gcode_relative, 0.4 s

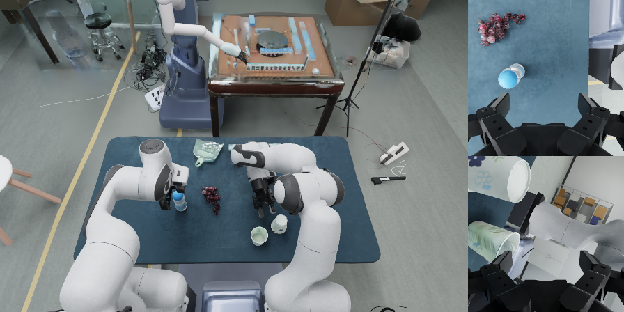R 339 -157 158, -93 -26 -26, -13 -43 89, 85. L 326 237 306, -3 1 -100, -100 1 3, 85. Camera -108 -21 1256, 56 2 -83, 5 -100 1

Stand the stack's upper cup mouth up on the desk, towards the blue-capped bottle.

T1 G91 G1 X18.8 Y-27.8 Z-2.6 A-37.1 B-11.6 C-14.4 S85.0
